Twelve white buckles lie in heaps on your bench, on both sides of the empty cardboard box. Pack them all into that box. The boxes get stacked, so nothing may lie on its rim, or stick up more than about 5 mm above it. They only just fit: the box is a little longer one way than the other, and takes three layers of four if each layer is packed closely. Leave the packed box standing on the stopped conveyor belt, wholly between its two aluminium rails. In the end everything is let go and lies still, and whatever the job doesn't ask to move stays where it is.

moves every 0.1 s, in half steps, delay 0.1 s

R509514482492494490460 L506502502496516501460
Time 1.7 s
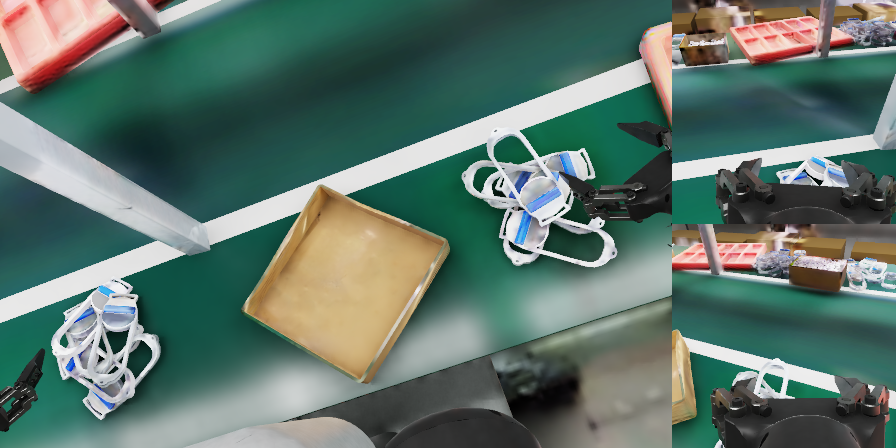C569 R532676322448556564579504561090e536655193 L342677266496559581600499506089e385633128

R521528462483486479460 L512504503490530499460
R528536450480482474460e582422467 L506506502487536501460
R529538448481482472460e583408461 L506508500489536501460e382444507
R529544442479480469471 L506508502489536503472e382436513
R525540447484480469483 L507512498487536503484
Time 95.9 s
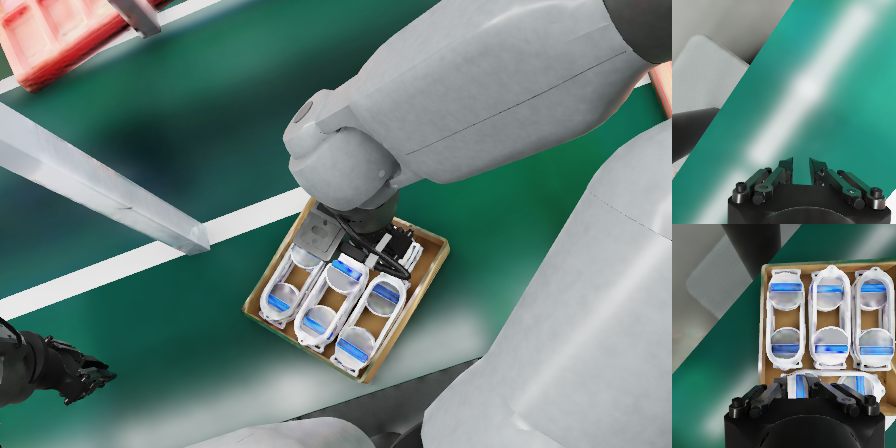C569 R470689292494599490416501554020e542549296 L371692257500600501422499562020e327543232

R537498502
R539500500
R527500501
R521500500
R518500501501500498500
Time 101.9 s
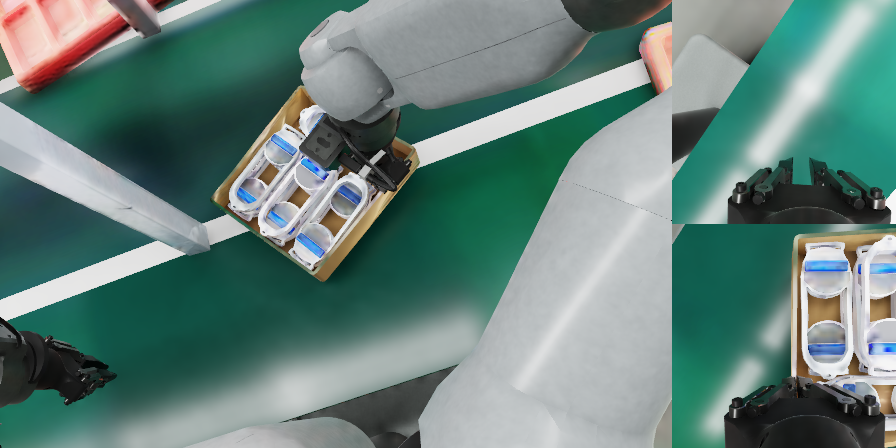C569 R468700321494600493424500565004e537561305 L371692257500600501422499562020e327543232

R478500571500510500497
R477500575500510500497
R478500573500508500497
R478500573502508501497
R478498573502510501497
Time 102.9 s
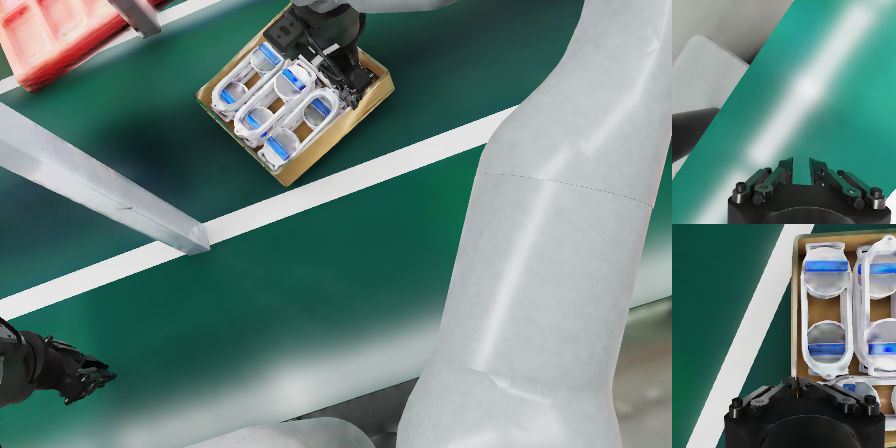C569 R457700355493600494435500576004e521568314 L371692257500600501422499562020e327543232

R479508561500506500497e469534514
R483516547499506502497
R487522540
R492524523
R495526511500502500497
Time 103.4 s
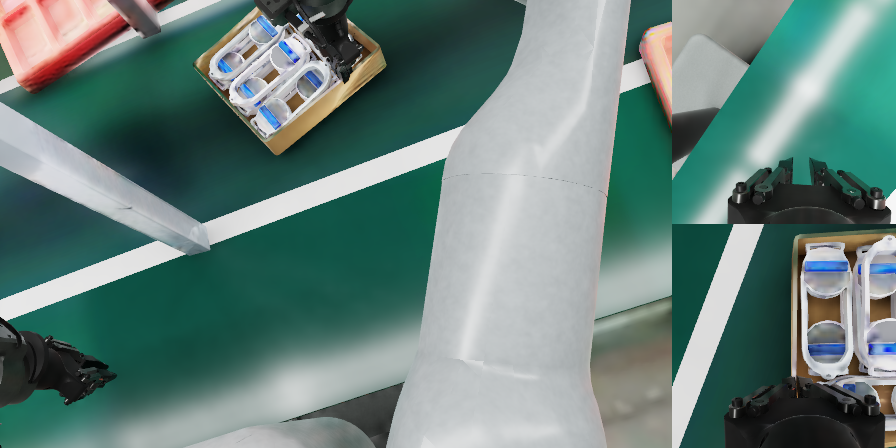C569 R454703368493600494439500579004e513575317 L371692257500600501422499562020e327543232

R497522503
R499516502
R499506502500502500514
R501500502500500500508
R501498502502500501505
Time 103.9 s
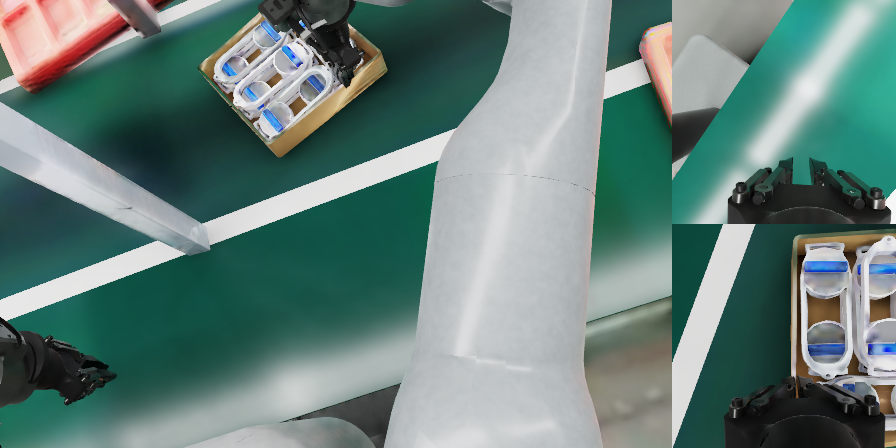C569 R453707368493600494440500580009e511578318 L371692257500600501422499562020e327543232

R506498502
R508482500
R510466501
R517436507501502498509
R526416511499502498509
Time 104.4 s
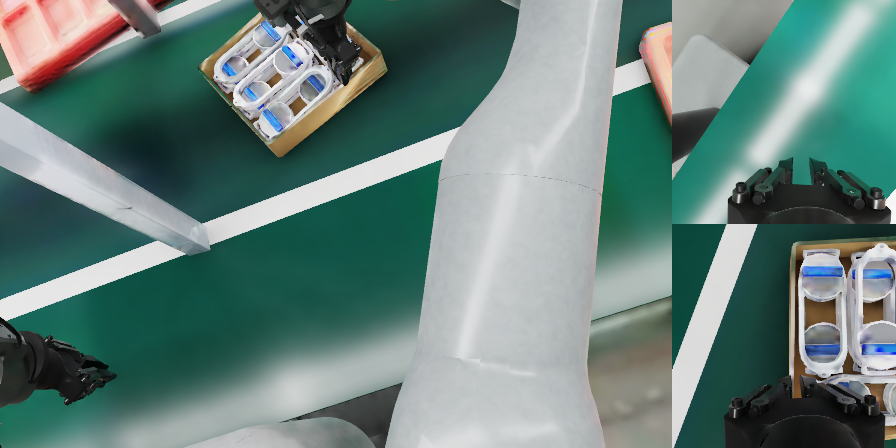C569 R453703368492600495439499580013e513575317 L371692257500600501422499562020e327543232

R557416528500500500527
R583426537502500501522
R567462527501504498515
R530486512e520502495
R506500500e508508500
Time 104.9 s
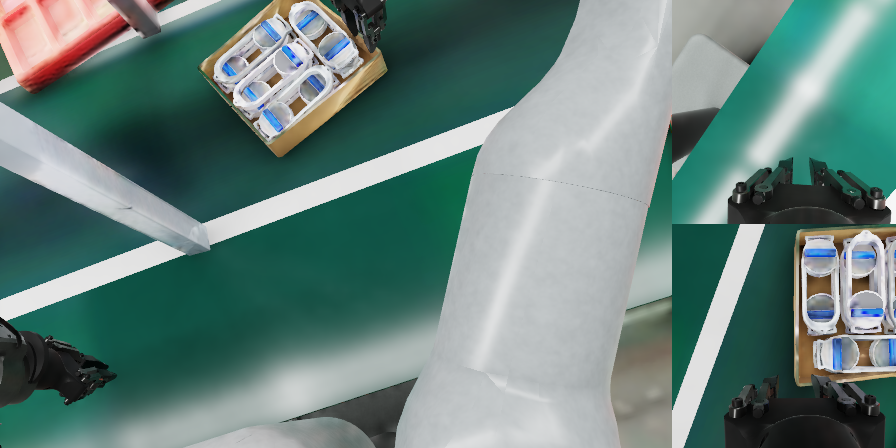C569 R464687374493600495440499580039e521567314 L371692257500600501422499562020e327543232

R505502497
R509504498
R509502498
R506502500
R504502499
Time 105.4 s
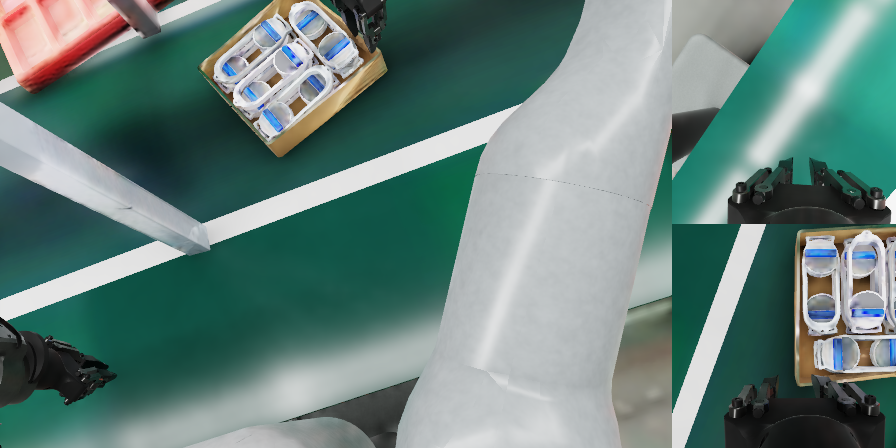C569 R464687373493600495440500580040e521568314 L371692257500600501422499562020e327543232

hold
hold
hold
hold
hold
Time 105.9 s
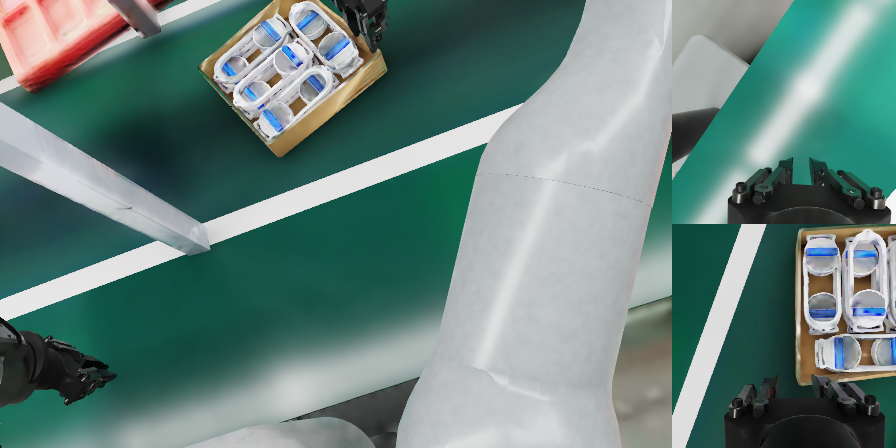C569 R465687373493600495440500580040e522568314 L371692257500600501422499562020e327543232

hold
hold
hold
hold
hold
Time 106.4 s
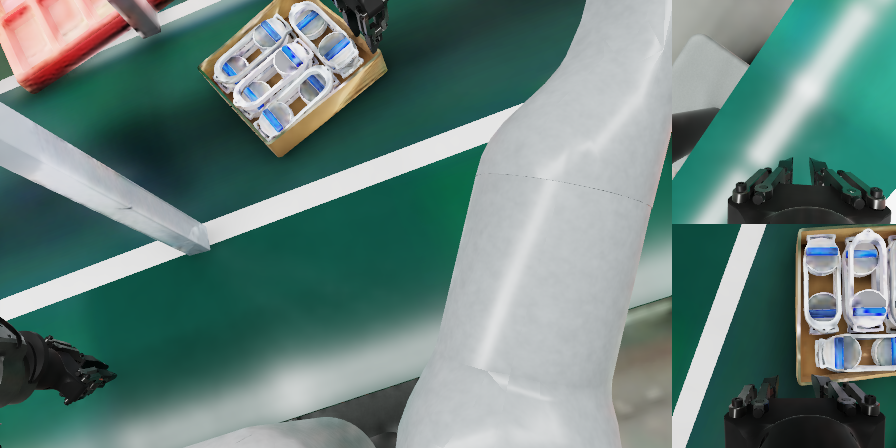C569 R465687373493600495440500580040e522568314 L371692257500600501422499562020e327543232

hold
hold
hold
hold
hold
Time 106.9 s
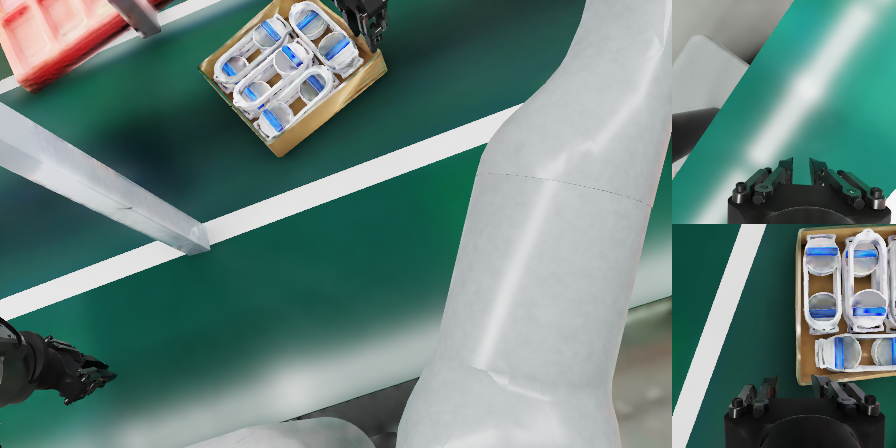C569 R465687373493600495440500580040e522568314 L371692257500600501422499562020e327543232

done
